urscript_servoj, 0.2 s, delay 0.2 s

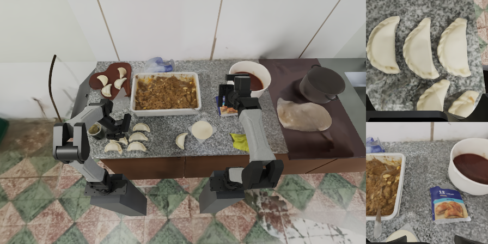R joints 1 72 72 -41 -1 1, 339 -296 234, 75 3 -66, 2 -100 -2, 73. L joints -2 96 59 -56 22 95, 271 274 34, -5 -37 -93, -99 11 1, 52. Camera -199 -46 992, 49 -3 -87, -4 -100 2
servoj([0.0140, 1.2624, 1.2541, -0.7125, -0.0144, 0.0147]) # right
rq_move(3) # right
servoj([-0.0337, 1.6765, 1.0308, -0.9705, 0.3804, 1.6544]) # left
rq_move(77) # left

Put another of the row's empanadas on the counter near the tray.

servoj([-0.0337, 1.6904, 1.0220, -0.9475, 0.3804, 1.6544]) # left
rq_move(39) # left
